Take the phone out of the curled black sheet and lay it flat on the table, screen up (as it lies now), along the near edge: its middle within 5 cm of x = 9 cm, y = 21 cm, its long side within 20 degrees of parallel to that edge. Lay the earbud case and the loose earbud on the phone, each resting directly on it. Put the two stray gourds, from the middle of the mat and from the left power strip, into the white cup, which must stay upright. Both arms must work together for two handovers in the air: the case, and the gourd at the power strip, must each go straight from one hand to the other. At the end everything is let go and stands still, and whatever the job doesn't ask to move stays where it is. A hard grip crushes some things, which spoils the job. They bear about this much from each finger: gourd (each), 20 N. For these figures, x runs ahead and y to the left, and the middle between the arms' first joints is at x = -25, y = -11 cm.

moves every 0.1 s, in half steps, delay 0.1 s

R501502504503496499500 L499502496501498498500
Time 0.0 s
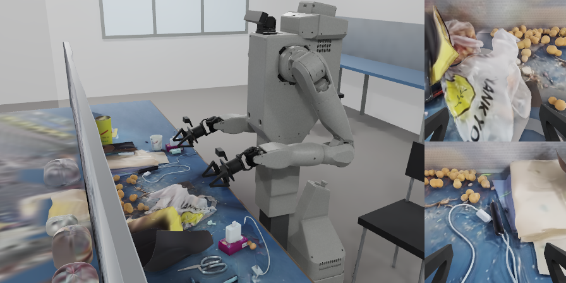C520 R452685747413536468466501594089e603675797 L492685635412537470468499595089e641675691

R497500514508494496500 L498504493
R495502526515486493500 L497506484503496497500
R491500537520480492500 L497506480506494496500
R488498545524476492500 L496510477508492495500
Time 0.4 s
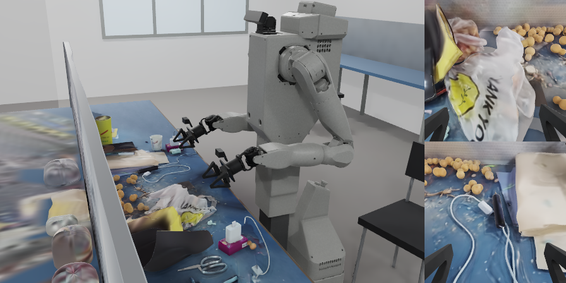C520 R453687748417543463458498591089e601675803 L493686632413539469466499594089e640676691

R488500545527474491500 L495510473509492493500
R487498542527474491500 L495512466507490492500e474512489
R486498544527474491500 L493510466507490492500e474512484
R487498546527472491500e424462615 L494512468507490492500
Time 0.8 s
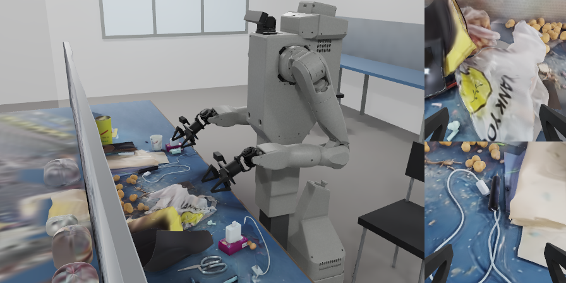C520 R453689756429556458442488581089e590672822 L493688626418546466460496591089e635678691

R487500548527472489500e419452617 L495510462507490492500
R488502551530470487495e412442619 L494510464507490492500
R485504554533468486495e403432620 L493510468509490493500
R483504558533466486500e397420620 L493510468509490493500e472510477
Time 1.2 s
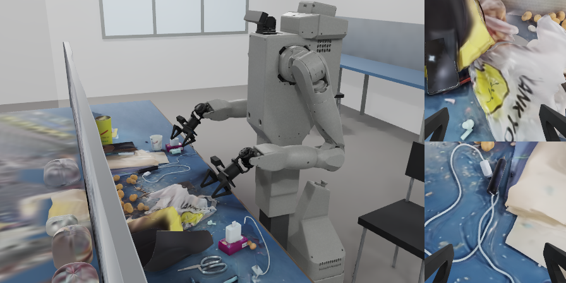C520 R452691762441567455429482568086e579665840 L493690618424553462453495588089e629680689

R485504560535466485500e391406620 L493512466509490493500e476508472
R483504564538464484500e383394617 L494512464507492492500
R484504567538462482500e378382613 L495510460505490491500
R484504569541458481500e371370609 L493510466507490492500
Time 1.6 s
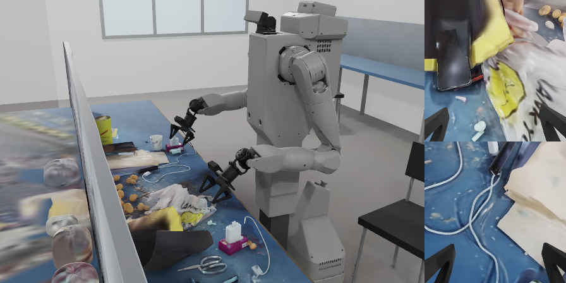C520 R452692769453577457418479553085e566655855 L493692610430559460446493584089e623682685

R484504573544456480500e366360600 L491510471509490493500e470508476
R483504577545456480500e362350593 L492510469509490493500e473506469
R479502582545454480500e359342583 L495512462505492491500
R480502584548452479495e357338572 L495510460505490491500
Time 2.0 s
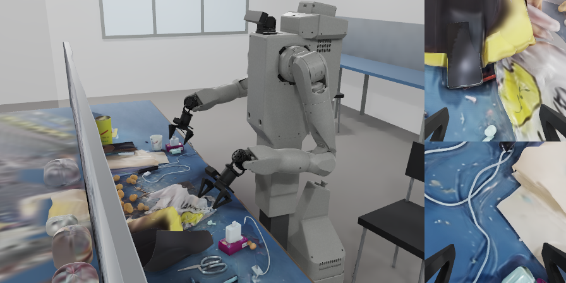C520 R452694775467587463409481536085e552641866 L493694603437566459440491579089e617683681

R477500587548450479495e357338559 L493510466507490492500
R476498591551450478500e360342545 L491510465506494494500
R472498596552450479500e369356531 L493510459503494492500
R468494599552450480500e385380518 L493516466503494491500e496494435
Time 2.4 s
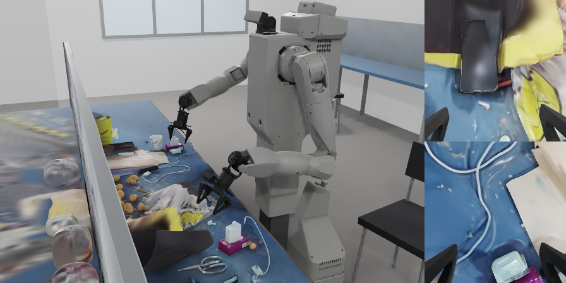C520 R453697782483595472402487514080e538627872 L492696595443571458433491574089e615683671

R464488600549452482500e404408506 L491520471505494493500e494494445
R464492593544458484500e427440497 L487522476
R468500582540462485500e441466492 L488524481
R471498564531472490500e458480491 L491520495e511490459
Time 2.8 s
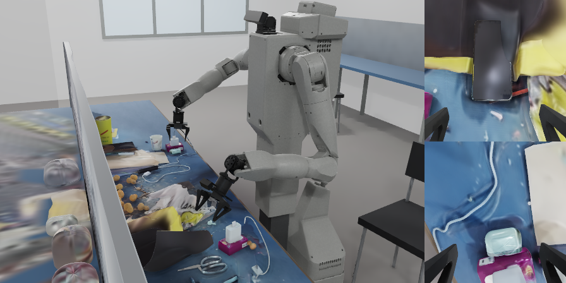C520 R451699792496599489400495492080e526617874 L491700589448574457430492571089e614682661

R474502544521482495500e474496490 L491516501503500499500e515488452
R475504523511490500500 L496508492
R481506506 L501510485
R489508500501498503500 L497512497e512488466
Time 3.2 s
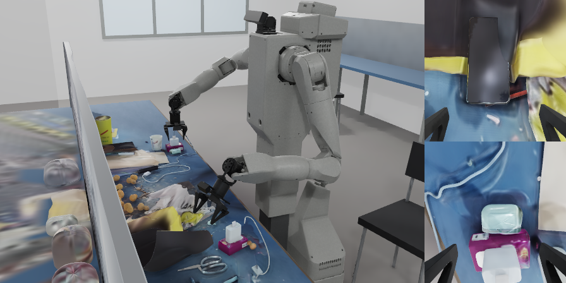C520 R448700799501600501402501481080e522616872 L490703589448574458430492571089e616680655

R496512499 L496510501e516486457
R494512498 L498508495
R492508497 L501510485
R492506499 L498514495
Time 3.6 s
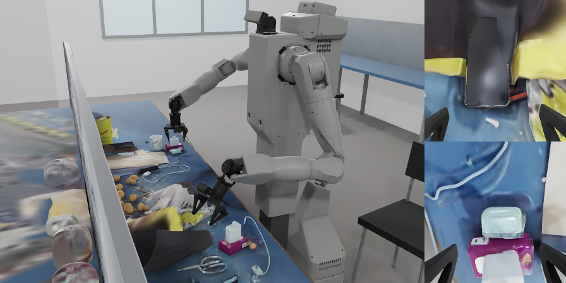C520 R449703800502600501402502481080e522617872 L489704588448574458430491571089e618679650

R494502498 L497510501e507490475
R494500498 L497504503e506492477
R492498497
R492498499 L502500494
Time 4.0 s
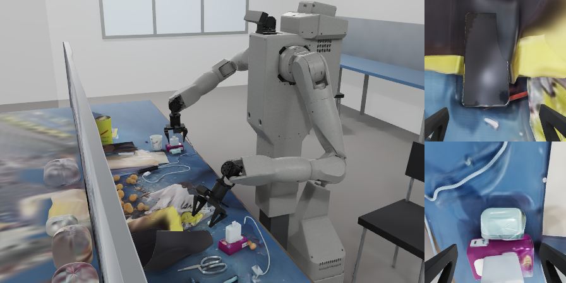C520 R449704800502600501402502481080e522618871 L489705588448574458431491572089e619678647

R494498498 L501504503
L499504504
hold
hold
